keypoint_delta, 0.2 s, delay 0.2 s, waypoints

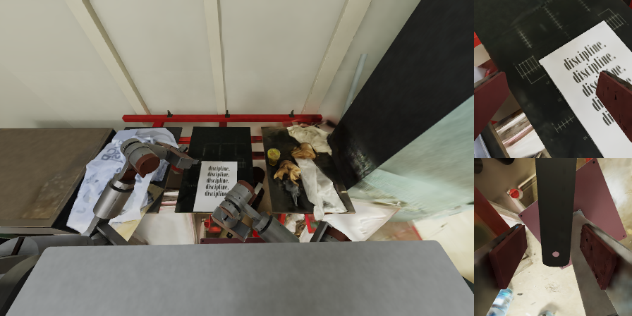R -28 782 157, 0 100 0, 84 1 -54, 46. L -232 634 454, 32 83 46, 82 0 -57, 74. Base. Head 0 54. Camera 795, 0 81 58, 100 1 0

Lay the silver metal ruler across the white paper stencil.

R500507496539500476462500525 L499500500504501497497500503 E500498
